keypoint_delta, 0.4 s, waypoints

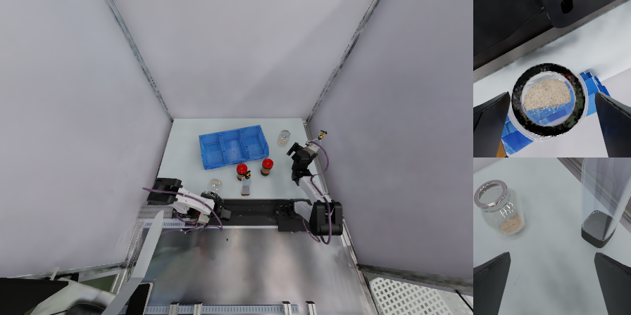R 391 809 527, 44 25 86, 86 16 -49, 88. L -157 924 283, -26 82 50, -89 -41 20, 87. Camera 977, 0 86 52, 100 0 0

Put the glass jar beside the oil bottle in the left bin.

R500500500 L500504503496499502505502499
